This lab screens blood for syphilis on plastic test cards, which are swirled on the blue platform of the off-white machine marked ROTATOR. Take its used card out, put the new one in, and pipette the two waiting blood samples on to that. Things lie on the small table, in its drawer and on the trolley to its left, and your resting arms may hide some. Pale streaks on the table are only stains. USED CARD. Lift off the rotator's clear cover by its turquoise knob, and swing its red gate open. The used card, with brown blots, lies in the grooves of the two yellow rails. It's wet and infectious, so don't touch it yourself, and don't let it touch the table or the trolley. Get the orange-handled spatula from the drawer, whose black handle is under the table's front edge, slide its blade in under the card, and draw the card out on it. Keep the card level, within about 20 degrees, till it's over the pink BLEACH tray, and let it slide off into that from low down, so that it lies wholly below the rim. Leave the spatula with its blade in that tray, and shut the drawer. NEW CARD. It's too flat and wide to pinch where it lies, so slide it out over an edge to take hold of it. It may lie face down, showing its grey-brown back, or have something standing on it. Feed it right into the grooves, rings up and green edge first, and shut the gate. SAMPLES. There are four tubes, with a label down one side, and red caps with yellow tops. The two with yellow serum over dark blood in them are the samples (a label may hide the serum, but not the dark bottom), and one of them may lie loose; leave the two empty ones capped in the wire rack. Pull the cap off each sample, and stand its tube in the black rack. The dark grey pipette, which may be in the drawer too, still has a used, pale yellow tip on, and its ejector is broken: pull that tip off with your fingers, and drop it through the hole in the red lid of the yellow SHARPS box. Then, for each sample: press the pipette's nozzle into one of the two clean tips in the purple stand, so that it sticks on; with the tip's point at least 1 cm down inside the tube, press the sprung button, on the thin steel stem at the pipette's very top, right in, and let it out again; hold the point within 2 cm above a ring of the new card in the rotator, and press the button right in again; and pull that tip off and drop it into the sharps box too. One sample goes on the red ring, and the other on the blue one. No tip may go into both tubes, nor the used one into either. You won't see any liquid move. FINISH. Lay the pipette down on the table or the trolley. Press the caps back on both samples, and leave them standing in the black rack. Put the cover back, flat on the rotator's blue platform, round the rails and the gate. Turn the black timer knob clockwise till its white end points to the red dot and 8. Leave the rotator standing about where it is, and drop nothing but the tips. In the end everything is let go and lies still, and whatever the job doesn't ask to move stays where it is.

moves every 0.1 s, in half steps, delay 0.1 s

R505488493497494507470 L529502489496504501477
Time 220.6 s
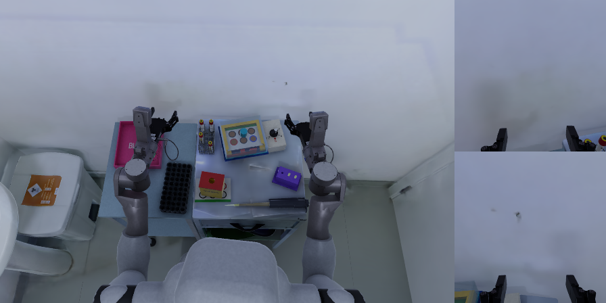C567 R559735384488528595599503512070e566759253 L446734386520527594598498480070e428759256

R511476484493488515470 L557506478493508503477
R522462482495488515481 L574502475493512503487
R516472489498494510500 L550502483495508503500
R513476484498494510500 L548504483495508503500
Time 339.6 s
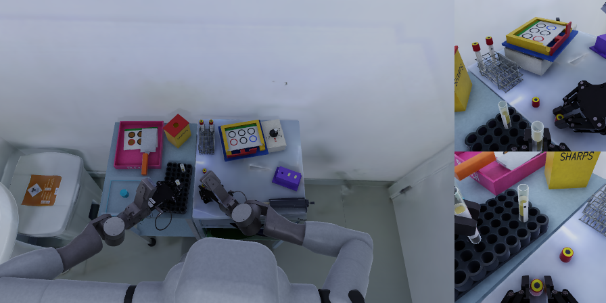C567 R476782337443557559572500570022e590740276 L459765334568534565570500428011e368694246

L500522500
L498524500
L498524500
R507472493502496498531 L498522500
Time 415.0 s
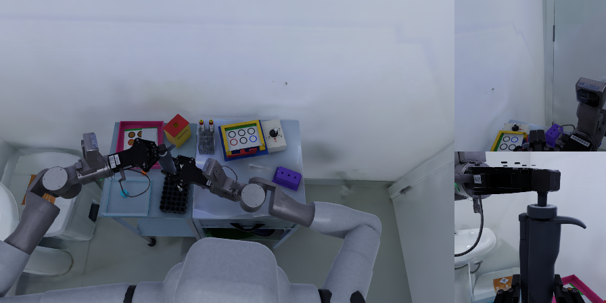C567 R454719332406499535535500594038e593728287 L460691333594499533533501406000e368681234

R500496500 L500518500
R500494500 L498516500
R500494500 L498514500
R500494500 L498514500
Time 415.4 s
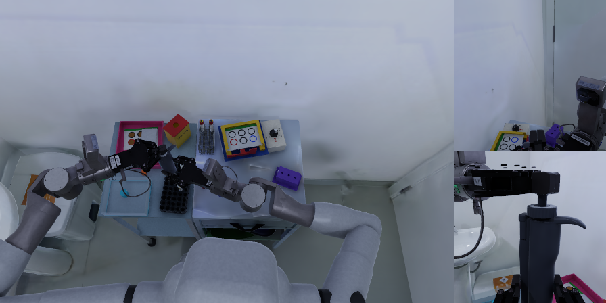C567 R454719332407500535535500593038e593728287 L460691333594498533533502406000e368681235

R500494500 L498514500
R500494500 L498514502
R500496500 L498514502
R500496500 L498514500
R500496500 L498514500
R500496500 L500504500
L500494500
L498486500
L498482500
R498508500 L498478502
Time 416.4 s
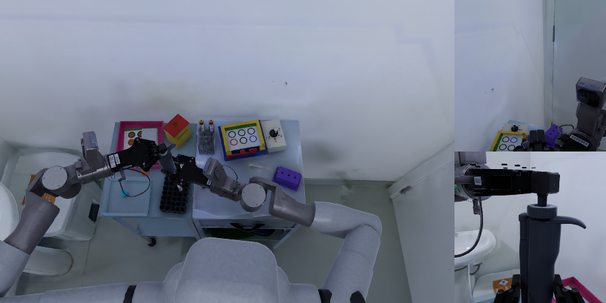C567 R454718332407498535535499593038e593728287 L460689333594499533533500406000e368681234

R498510500 L498476502
R498488500 L498466500
R500470500 L498454500
R500454500 L498446500
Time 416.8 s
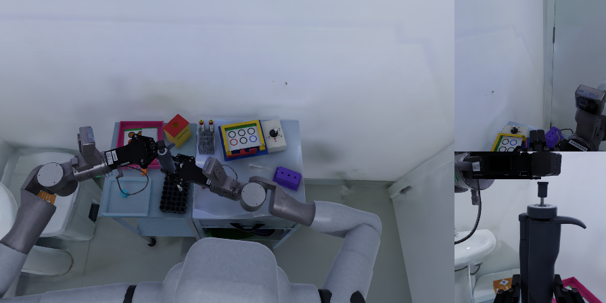C567 R454716332407499535535500593038e593727287 L460684333594500533533499406000e368681234

R500454500 L498448500
R523468519 L523462519
R546484535 L546476537
R558496550 L554482537
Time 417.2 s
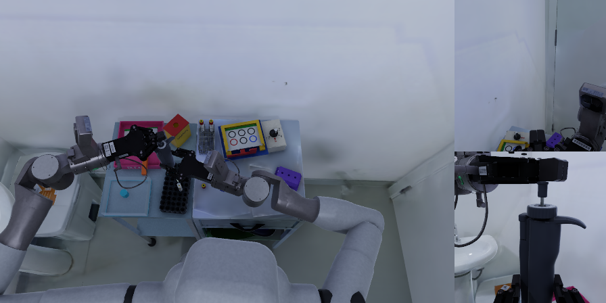C567 R456707333406498534534499594038e594724289 L463676336594501534534500406000e368685238

R559498552 L556482537
R562500550e533494476 L558484537
R562502548e529496475 L556484535
R562504548 L556488535
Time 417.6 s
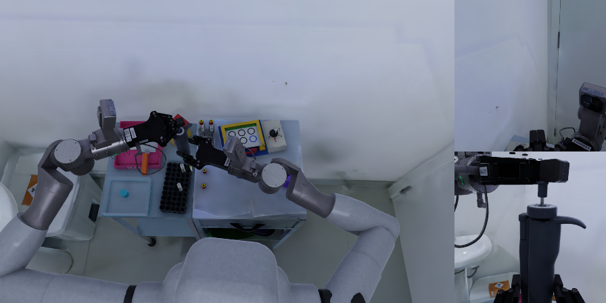C567 R467705342406498534534499594038e601721285 L474674344594501534534500406000e370697255

R562506548500502500490 L560490538
R562506548 L560492536
R564506547 L560492536
R566504547 L560492538
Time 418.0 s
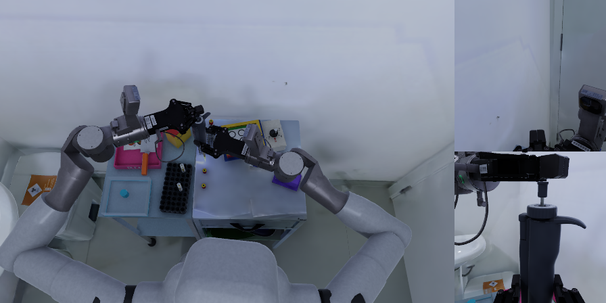C567 R479704349406497534534498594038e606719281 L486673352594500533533500406000e377705270

R564504547 L558494536e549524566
R562504546 L558494536e551520563
R564502547 L562490536
R564502547 L560494536
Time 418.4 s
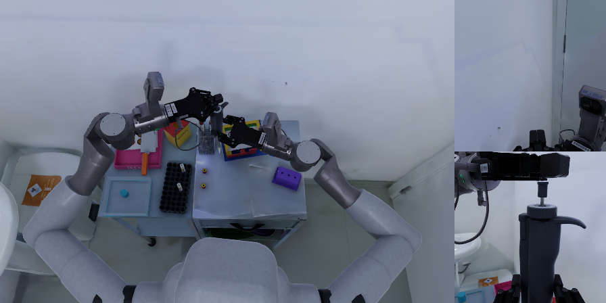C567 R491704357406497534534498594038e610716278 L498672360594500533533500406000e386709284

R564502547e506502491 L560496536
R566502547e503504493 L560494538
R564504547 L558494536
R563504544 L560494536
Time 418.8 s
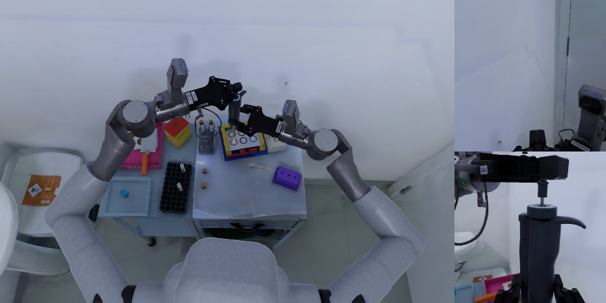C567 R503702365406497534534498594038e611715277 L510671368594500533533500406000e396708294

R567500543 L562494536
R565498543 L561494534
R558516537500504502490 L552510528
R549532532 L544526525e543512518
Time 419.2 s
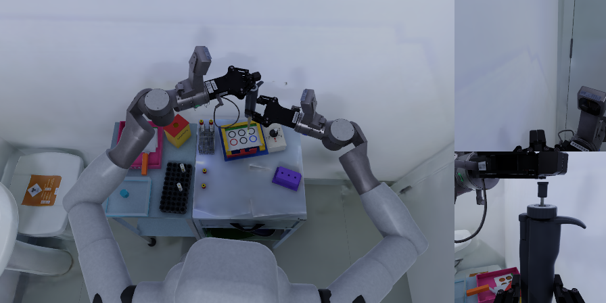C567 R515702373406497534534498594038e612714277 L522670375594500533533500406000e406707301

R529552518 L526542513e526524505
R511554508 L510546502
R500542500 L500530500
R502522502 L500528498
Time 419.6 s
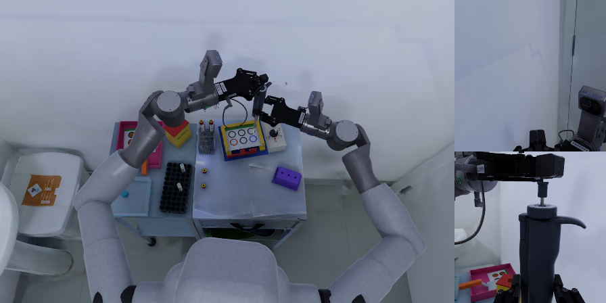C567 R520708376406496535535498594038e611715277 L526677377594500533533500406000e411711302

R502512502 L499526496
R502510502 L500526498
R502508500 L500522498
R502504500 L502526498
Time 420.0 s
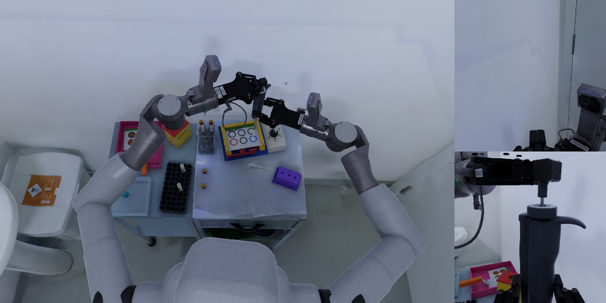C567 R520710376406496535535498594038e611716277 L526680377594499533533501406000e410712301

R502504502 L502528500
L502528500
L500528498
L500528498
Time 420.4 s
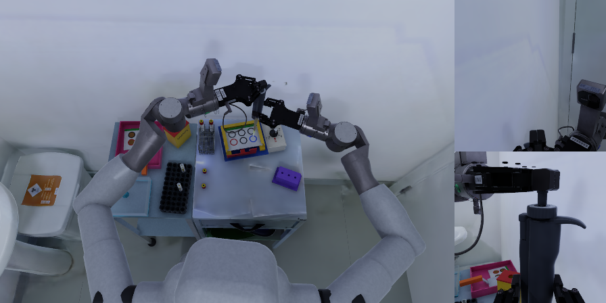C567 R520711376406497535535498594038e611716277 L526683377594498533533501406000e410714301

L502524500
L502522500
L502520500
L502520500
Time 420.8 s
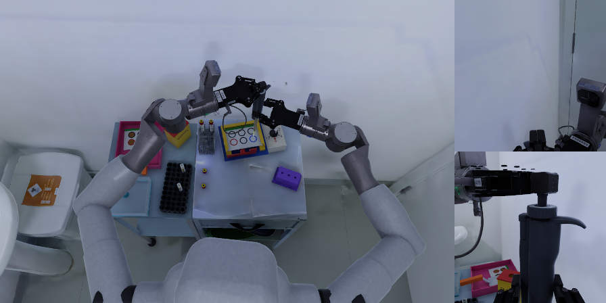C567 R520711376406497535535499594038e611716277 L526683377594498533533501406000e409714300

L502520500
L502520500
L502520500
L502520500
L502520500
L502504500
L502490500
L502476500
L502468500
R500506498 L477462494500500500530
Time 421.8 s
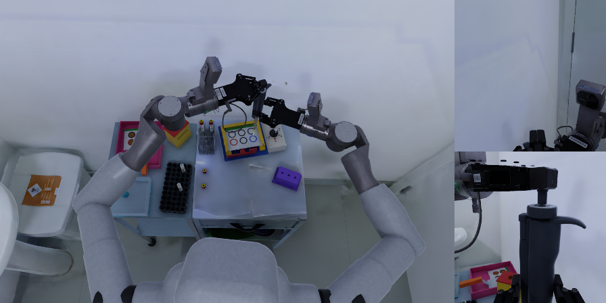C567 R520710376407496535535499593038e611716277 L526680377594500533533500406000e409712301

R500506498 L454460487500500500530
R500508498 L440452485502500500522
R498506498 L463468489502500500505
R500506498 L467508502500500502500
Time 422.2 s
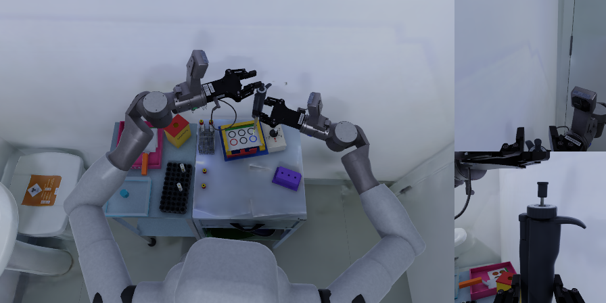C567 R520710376407496535536498593038e611716277 L518673375594500533533500406029e404710299

R500506498 L460542507497502506500
R500504500 L448558515497500507500
L467540512e487514485
L468540510497500504500e487516485
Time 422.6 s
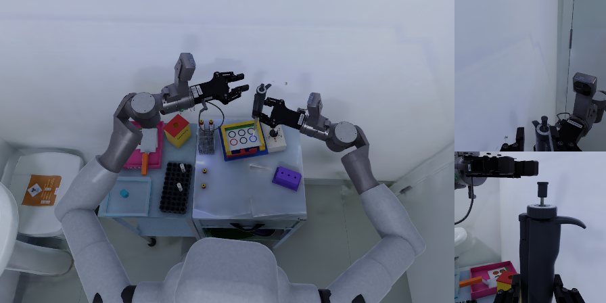C567 R520710376407496535536499593038e611716277 L510679376595503532532500405029e400710296

L460546507497500504500
L446558514497498507500
L466540508
R498488500 L466540508
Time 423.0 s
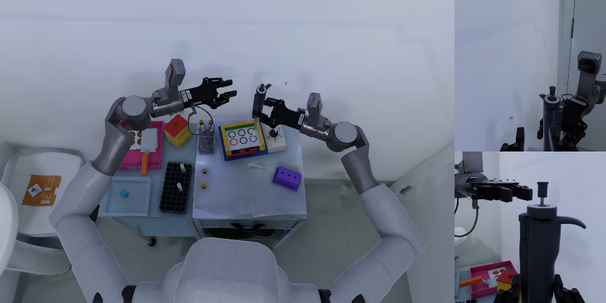C567 R520710376407496535536499593038e611715277 L502688377595507532532500405029e396712292

R498476500 L458548506497502504500
R498466500 L449562513497500507500
R500472502 L468540510497498506500
R475480505 L466540506497498506500
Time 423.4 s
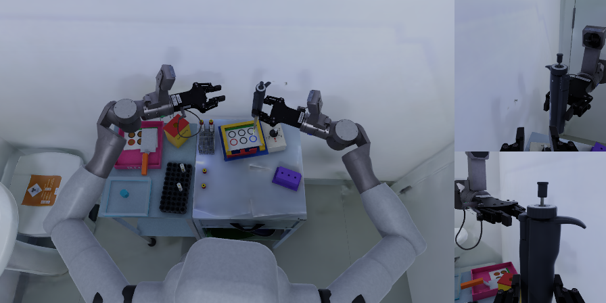C567 R519707376406497535535499594038e611715278 L494696379595509531531500405029e392713289

R447484510500504500490 L456548504497500506500
R427484507 L447560510497500507500
R451486501502500500490 L466542508
R452488505502502500490 L466540508497498504500
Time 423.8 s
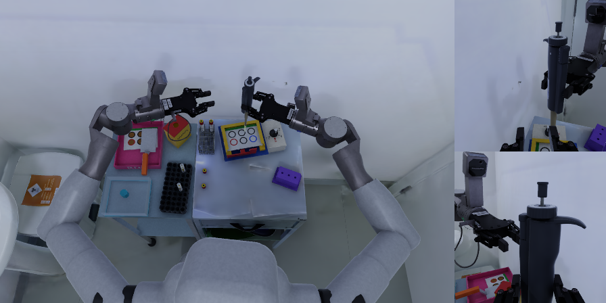C567 R510705378407497538538499593038e608715281 L486705380594513531531501405029e390713286

R439488511502504500490 L456548504497500506500
R422486504502502502490 L446560508495500507500
R449488501e472516519 L464540505e498510491
R449488501500500500490e470516519 L464540505497498504500e498512489
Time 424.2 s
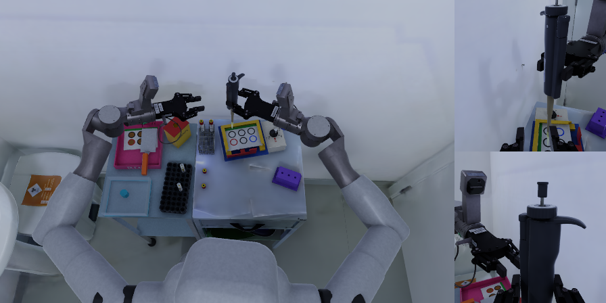C567 R499703380409497540540498591038e603717286 L478714381594517530531500405029e388714283

R439486509500504500490 L458544504499498504500
R426484506500504502490 L448554508497498507500
R449486502 L464538505497500506500
R449488501502500500490 L464538505497498506500
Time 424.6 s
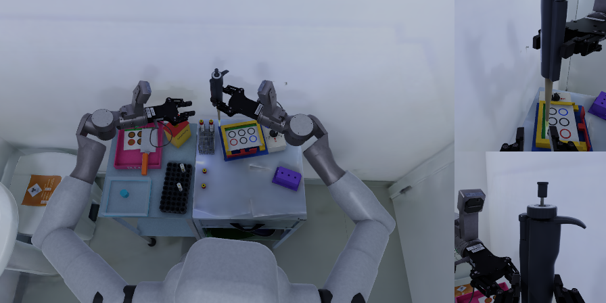C567 R488702382410497543543499590038e596719290 L470722381593521531531500405029e387715281

R439488509502504500490 L456548504497500506500
R426488506500504500490 L446558506497498507500
R451490503 L464540505497498506500
R451488503502502502490 L465538503497500506500
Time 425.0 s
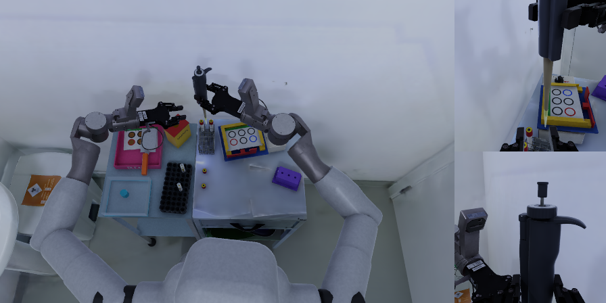C567 R476700383411498545545499589038e588720295 L462731382592525531532500405029e386715280

R441490511e449510521 L456548504497500506500
R424488504500502500490 L448556506497498507500
R452488505 L467538502497498506500
R455488504502502500490 L471538503497498506500
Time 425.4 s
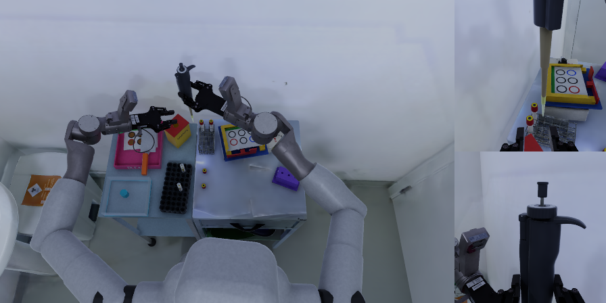C567 R465699384412497547547499588038e579721299 L454739383591529531532500405029e386715280

R449492509502504500490 L467544502
R445490502500502502490 L465546502497498506500
R457490502 L473538501497500506500
R467492504500502500490 L480528500
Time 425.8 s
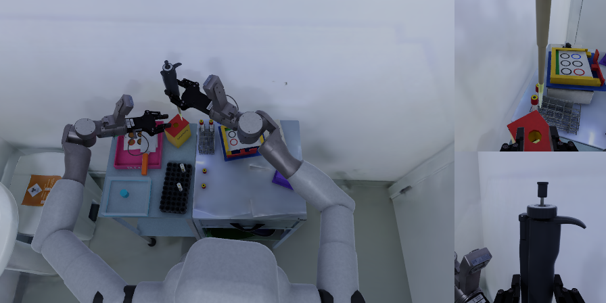C567 R455698386413497549549499587038e572720301 L447747383589533531533501406029e387716280

R475502501 L489516502
R484510501 L498506502
R489514502 Le496488501
R492514500 Le494486501
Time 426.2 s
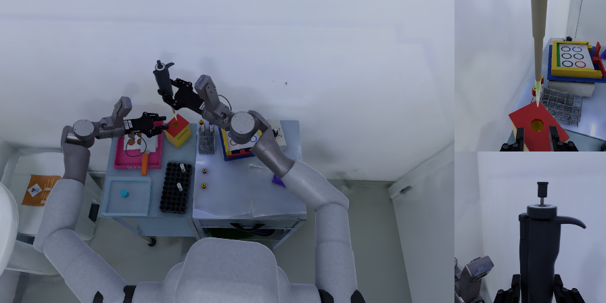C567 R451699386413497550550498587038e568720302 L446750384589533531532500405029e387716281

R492512500500502500490
R492512500
R490510500
R494506501
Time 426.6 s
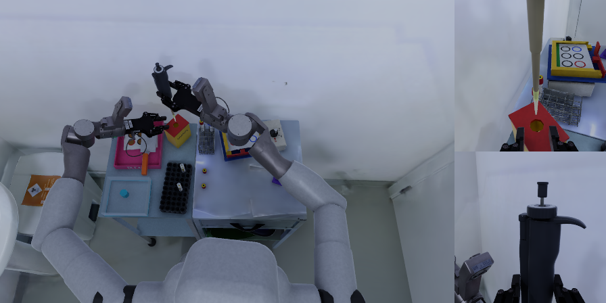C567 R450701386414497551551498586038e567721302 L446750384589534531532501405029e387715281

hold
hold
hold
R498514498
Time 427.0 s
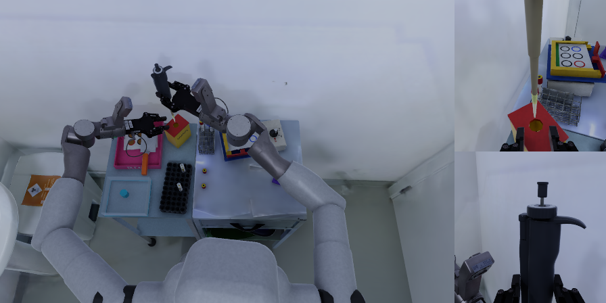C567 R449702386414497551551498586038e567721302 L446750384589534530532500405029e387715282

R499528496
R499538496 L515504505498498502500
R502538500 L531508510
R502524502 L539510507
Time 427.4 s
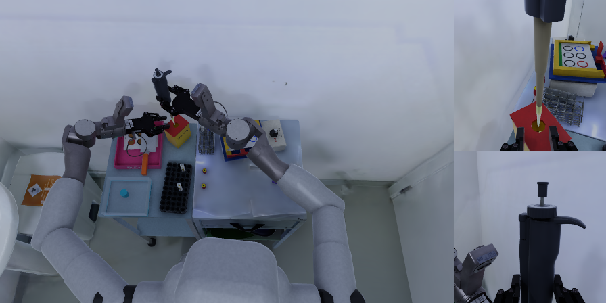C567 R449707385414497551551498586038e567723301 L447751385588534532534500406029e387715282

R502510502 L537510507
L531510506
L527510507
L518508503500500500471
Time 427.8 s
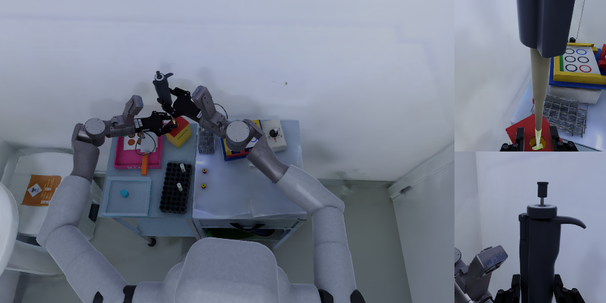C567 R449709386414497551551499586038e567724301 L453752386589534531533500406029e389716284

L508504501500500500471
L502502498500502500483
hold
hold
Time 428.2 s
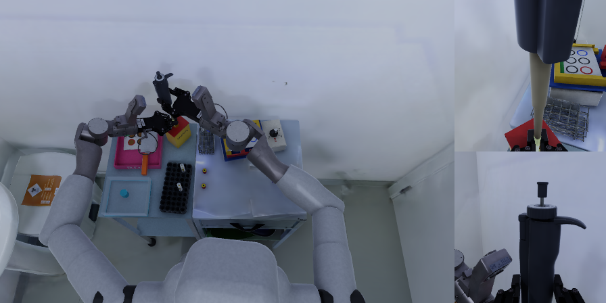C567 R449709386414497551551499586038e567724301 L455753387589534531533500406005e390717285

hold
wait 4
R500486500
R500474500
R502466500
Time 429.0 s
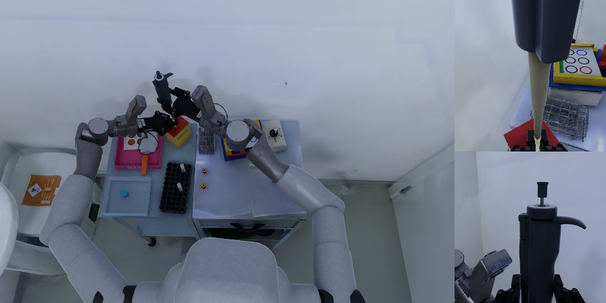C567 R449708386414498551551499586038e567723301 L455753387589534531533500406005e390717285

R502478500
R500486498 Le494488501
R499488496 Le494488501
R499484496
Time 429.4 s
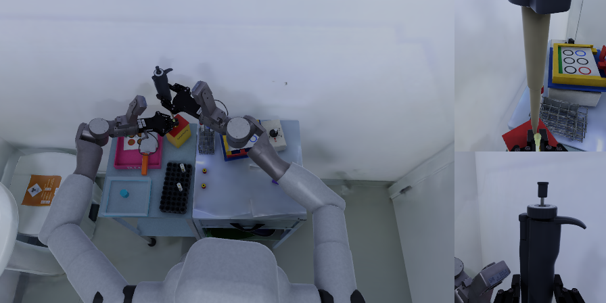C567 R449704386414497551551498586038e567722302 L455753386589534530532500405005e390716285

R498484498
R498484498
R496484497
R497490495
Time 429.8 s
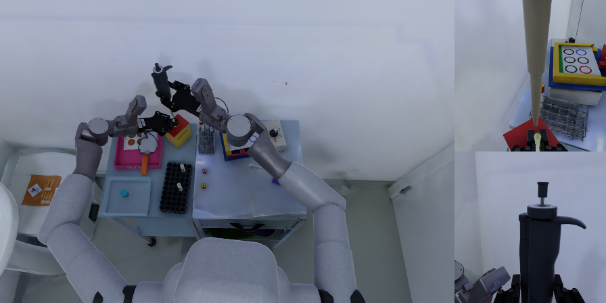C567 R449701386414497551551498586038e567721302 L455753387589534531533500405005e390715285

R497496495
R497500495
R497500495
R497500495
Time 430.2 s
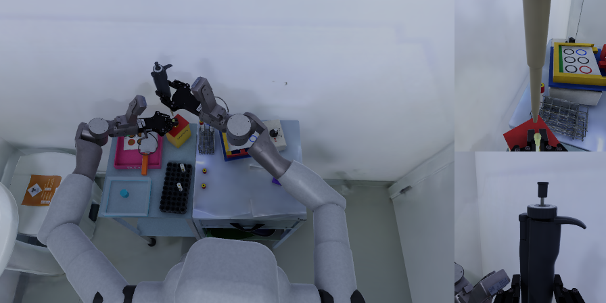C567 R449700386414497551551498586038e567720302 L455753387589534531533500405005e390715285

R497500495
hold
hold
L500500500500500500520
L500500500500500500520
